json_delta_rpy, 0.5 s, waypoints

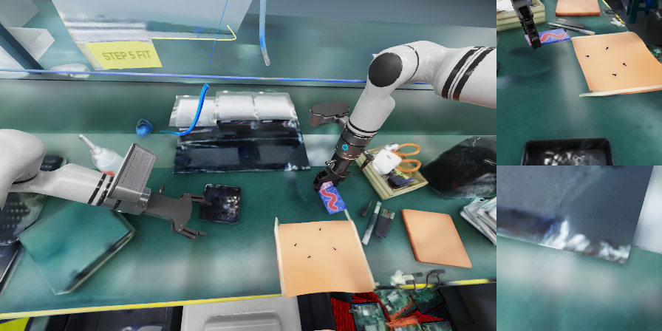R 332 -237 53, -18 -5 -98, 24 -97 0, 53. L 247 109 64, -10 -76 -65, -99 13 1, 66. Camera 135 34 529, 49 -8 -87, -5 -100 7

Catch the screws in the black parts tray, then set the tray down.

{"right": {"position": {"x": 0.0, "y": 0.6, "z": 0.3}, "rotation": {"roll": -0.2, "pitch": 0.8, "yaw": -0.1}, "grip": 0.19}, "left": {"position": {"x": 2.8, "y": -9.5, "z": -25.3}, "rotation": {"roll": 0.0, "pitch": -0.1, "yaw": 0.4}, "grip": 0.33}}
